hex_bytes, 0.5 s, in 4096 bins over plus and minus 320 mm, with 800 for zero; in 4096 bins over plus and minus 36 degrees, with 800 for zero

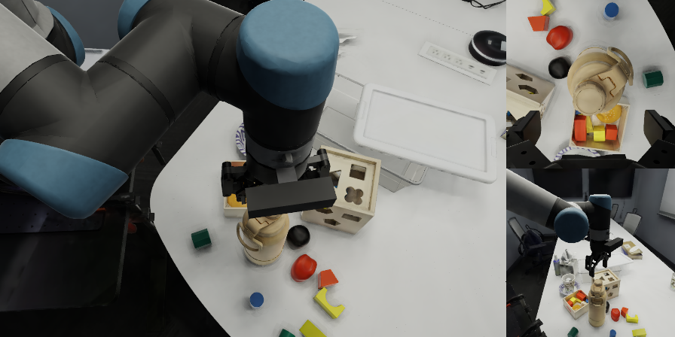R 29 462 191, 1 100 0, -99 1 -15, 85. Camera 791, 0 89 45, 100 0 0

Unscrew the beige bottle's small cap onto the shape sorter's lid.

7F17F7906800800800000
